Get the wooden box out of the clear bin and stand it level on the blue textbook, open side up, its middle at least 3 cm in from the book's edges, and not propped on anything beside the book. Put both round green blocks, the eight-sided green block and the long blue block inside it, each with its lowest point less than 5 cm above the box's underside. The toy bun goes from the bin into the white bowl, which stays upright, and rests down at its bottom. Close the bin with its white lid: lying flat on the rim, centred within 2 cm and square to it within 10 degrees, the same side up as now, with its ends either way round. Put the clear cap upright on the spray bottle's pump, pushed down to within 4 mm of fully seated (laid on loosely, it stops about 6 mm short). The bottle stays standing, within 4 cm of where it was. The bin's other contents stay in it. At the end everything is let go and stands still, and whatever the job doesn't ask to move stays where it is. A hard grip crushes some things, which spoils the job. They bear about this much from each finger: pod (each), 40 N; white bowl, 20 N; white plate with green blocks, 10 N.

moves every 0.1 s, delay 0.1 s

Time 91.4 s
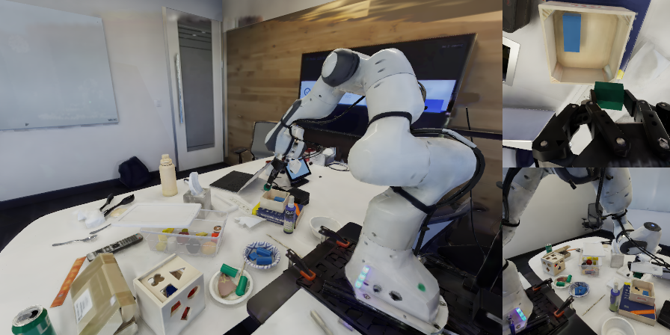C520 R527623519469594513465502406043e579487429

R496510519499505504490
R497510519499505504490
R498510518499505504490
R499510518499504503490
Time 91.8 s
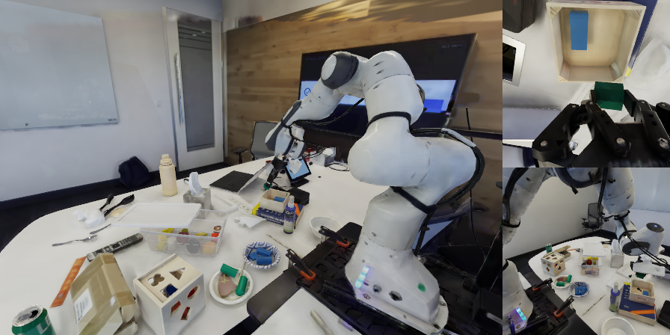C520 R527623523468594515462502408043e579489431

R498510517499504503490
R498510515499504503490
R497510512499503503490
R497510509499502503490
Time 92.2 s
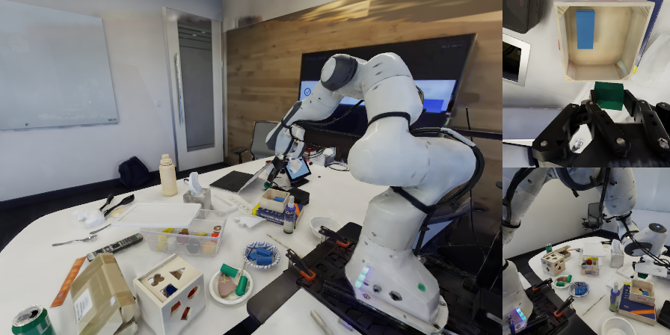C520 R528623525468593516460502408043e580490431

R496510508499502502490
R496510507
R496510507
R496509506
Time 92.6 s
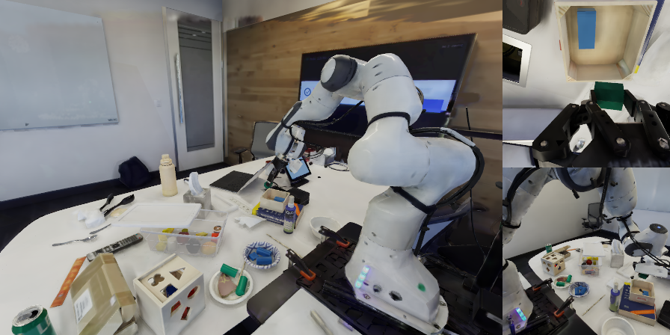C520 R528624526467593516458500409043e580491432

R497507504
R497504503
R499501501
hold
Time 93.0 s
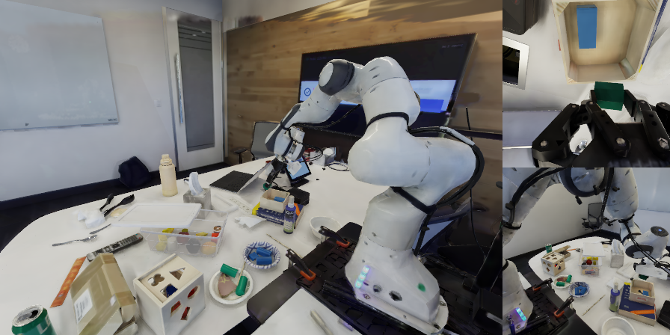C520 R527626527466593515457500410043e579493433

R501498499
R502498499
R502498498
R501498498
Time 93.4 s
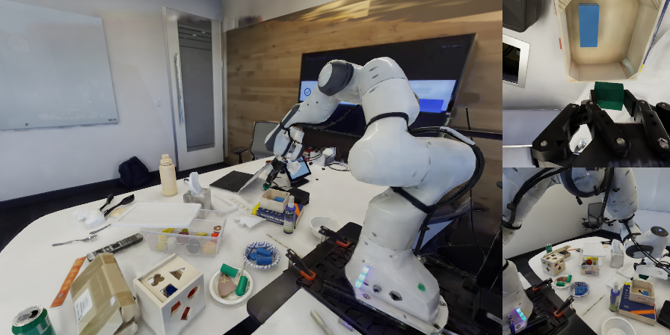C520 R527626528466593516458500409043e579494433

R501498498
R501498498
R501498498
R501498498
R501498498
R501498498
R501498498
R501499498
R501500498
R501500497
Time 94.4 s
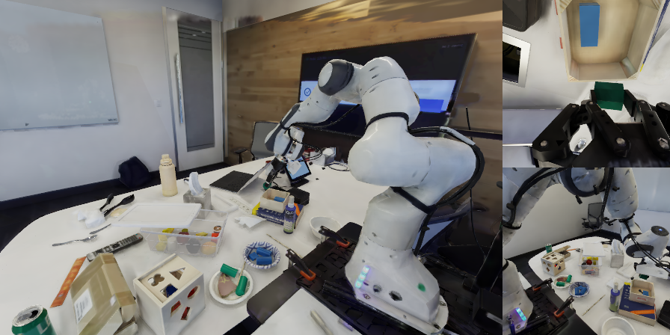C520 R527626528466593515458500409043e579493433

R501501497
R501500498
hold
hold
hold
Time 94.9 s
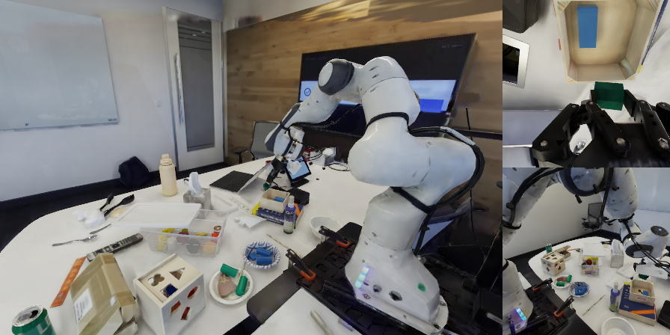C520 R527626527467593515458500409043e579494433

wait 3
R504510500
R508520499
R510532499
R509539501
R506539504502499501490
R501536506
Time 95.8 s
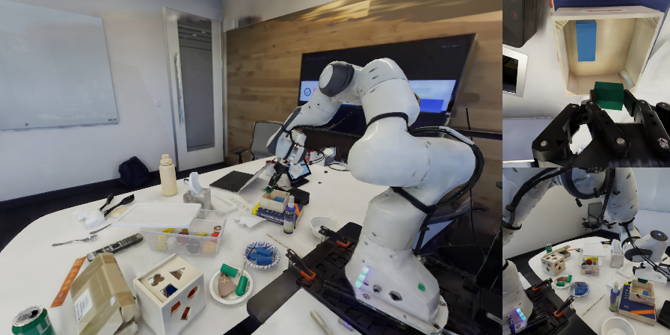C520 R531633524468594514458499409043e580496435

R497530508502499502490
R494525510502499502490
R492521512502499503490
R492517513503500503490
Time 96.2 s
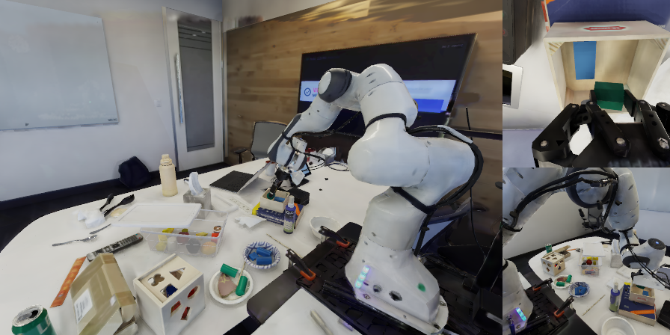C520 R533640523468594513459499409043e580500437

R492516514503500503490
R493516513503500502490
R493516513502500502490
R493517513502499502490
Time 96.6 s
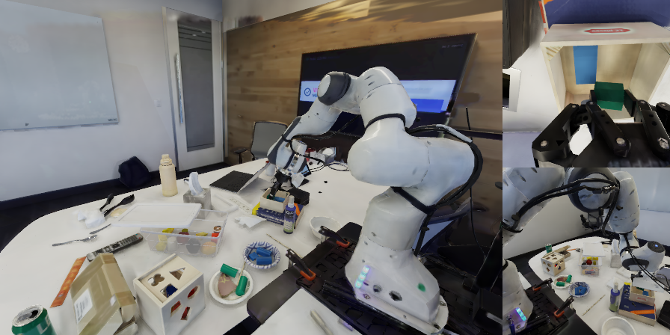C520 R533642523468594514458499409043e581502438

R493515513502499502490
R493512512502499502490
R493510512502500502490
R493508511502500502490
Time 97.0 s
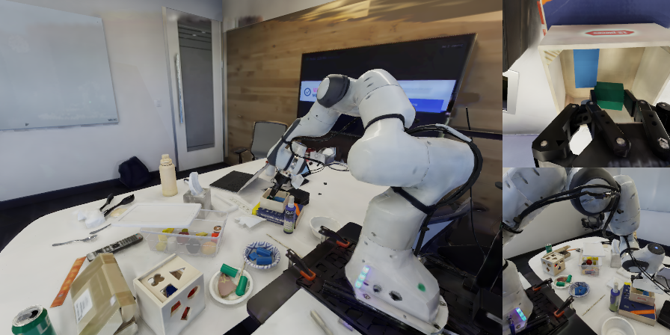C520 R532644524468594513459499409043e581504439

R493507511502500502490
R493507511502500502490
R494507510
R496506507
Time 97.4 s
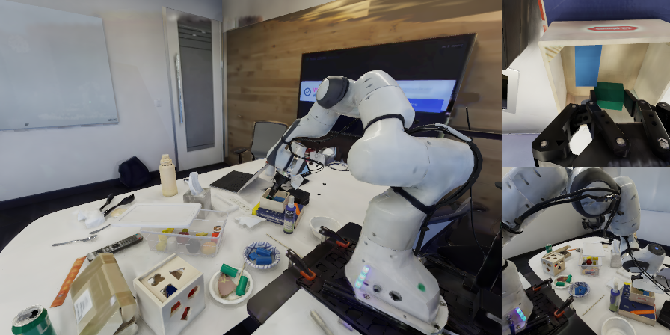C520 R531645525467593514458499409043e581505439

R498504504
R500502502
hold
R500498499
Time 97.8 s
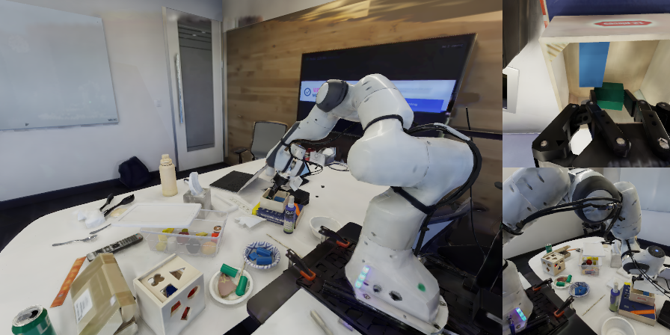C520 R531647527466593515458499409043e581508440

R500497498
R500498498
R501498498
R502498498
R502498498
R502498498
R502498498
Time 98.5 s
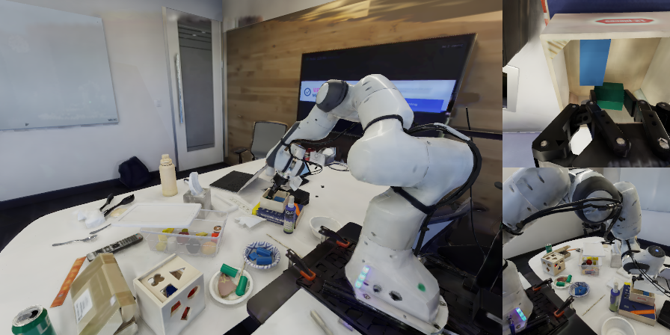C520 R530647527465593515459500409043e581508440

R502498498
R502498498
R501499498
R501499497
R501500497
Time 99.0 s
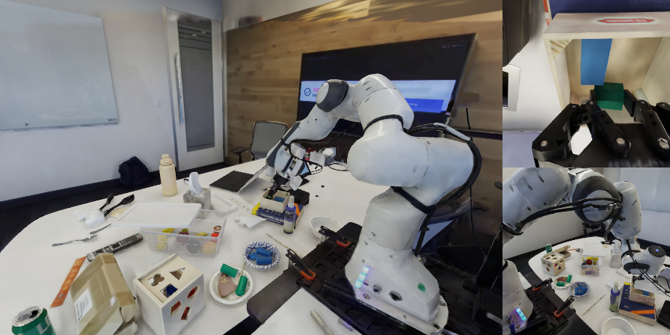C520 R530646527466593515459500409043e581508440

R501500497
R501500497
R501500498
hold
hold
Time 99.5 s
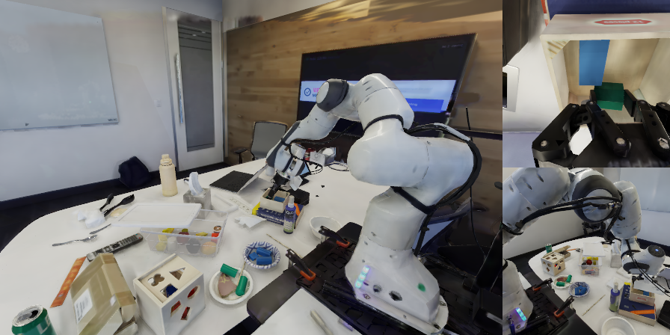C520 R530646526466593515459500409043e581507440

hold
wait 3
R499500500500500500514
R499500500500500500509
R499500500500500500509
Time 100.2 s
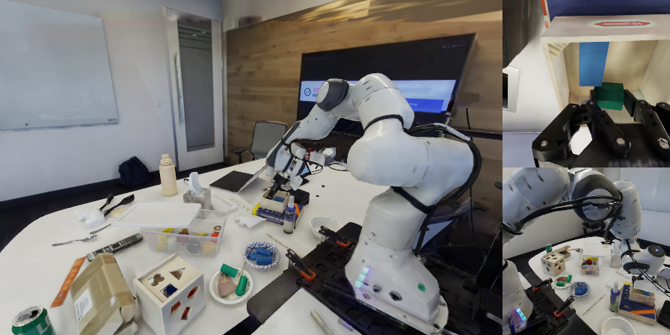C520 R531646526466593515459500409049e581507440

hold
hold
hold
hold
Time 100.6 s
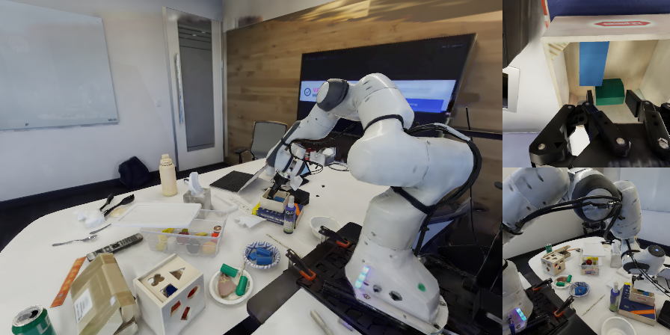C520 R530646526466593515459500409051e581506439

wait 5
R500486500
R501472500
R497453491500499499500
R494440482
R489452467499498497500
R486469455498498496500
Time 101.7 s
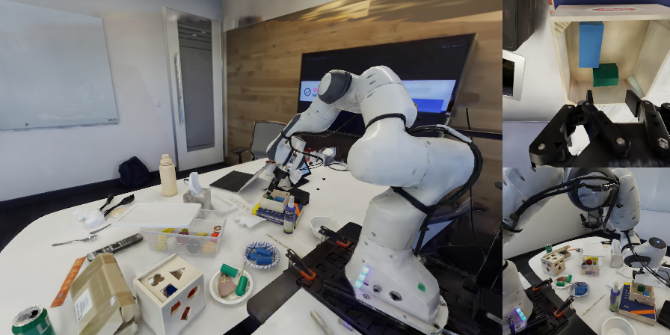C520 R529633525466593516459500409051e580498436

R484486447498498495500
R489497457498499496500
R491501461500499496500
R491501463501499496500
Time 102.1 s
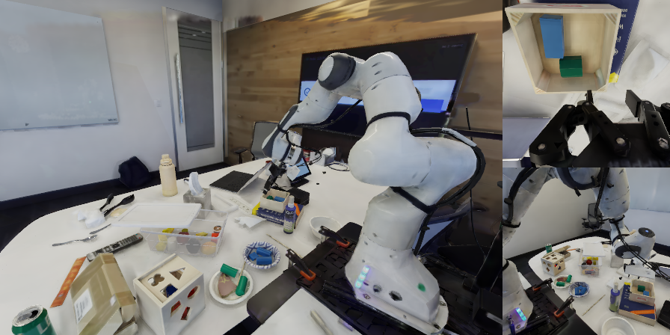C520 R523630511469595511461498408051e576489430

R489500461501499496500
R490499469501500496500
R489497468501499496500
R488497466502499496500
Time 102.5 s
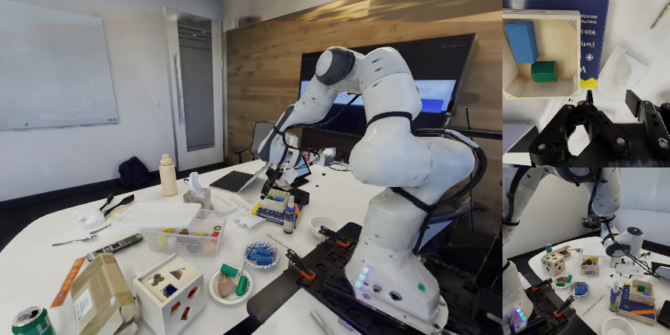C520 R519631499473596509463498407051e572485426

R486498462502499496500
R489498469502499497500
R488498468501499497500
R487497467501499496500
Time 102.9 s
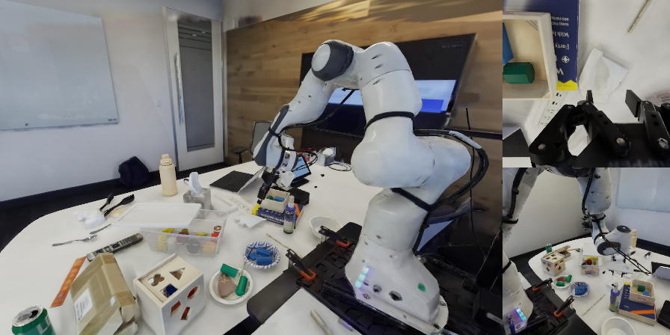C520 R515632488476597508464498407051e567482422

R486497463501499496500
R487497471502499497500
R486497469502499497500
R486498468502498497500
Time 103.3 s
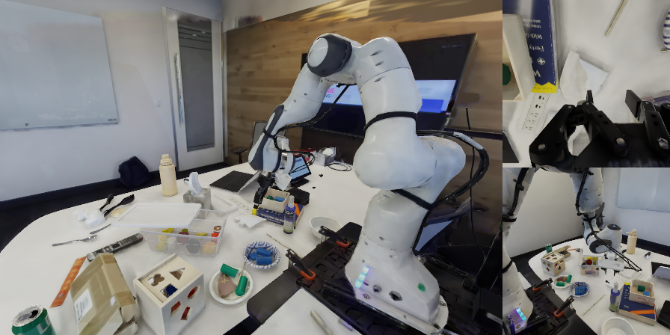C520 R510632477479598506465498406051e562480418

R485498464501498496500
R487498472502498497500
R486497470502498497500
R485497469502498497500
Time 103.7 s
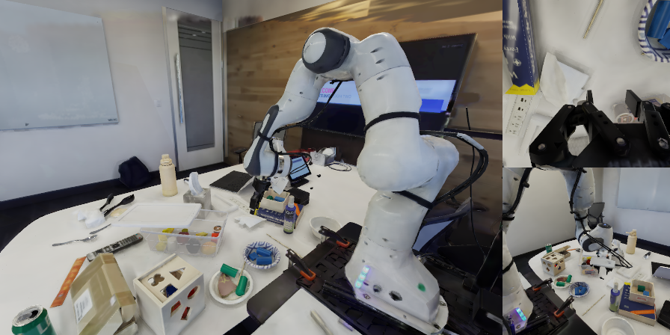C520 R506633466483598505466499406051e556477413

R484498464501498497500
R486498472
R485498470502498498495
R485498469502498498495
